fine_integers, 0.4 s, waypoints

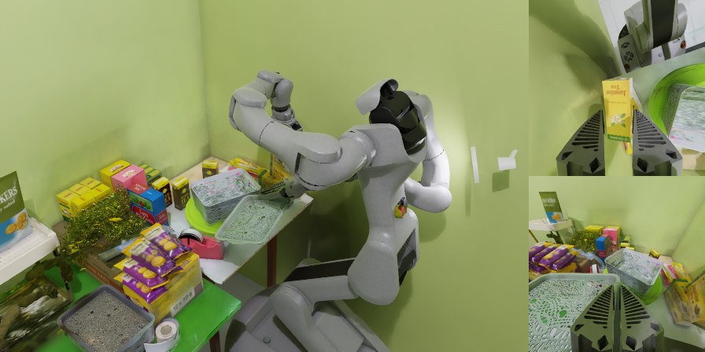R 352 10 237, 80 19 -57, 24 -97 0, 12. L 430 -247 244, 6 -26 -96, 32 92 -23, 66. Camera -368 1018 1163, 48 -67 -56, -81 -58 0
35202,1020,23659,-26716,-3220,-14005,1199,43035,-24695,24394,4770,29804,-3754,6570

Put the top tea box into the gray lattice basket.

35202,1021,23658,-26722,-3211,-14003,0,43295,-24621,23597,4597,29781,-3760,5688
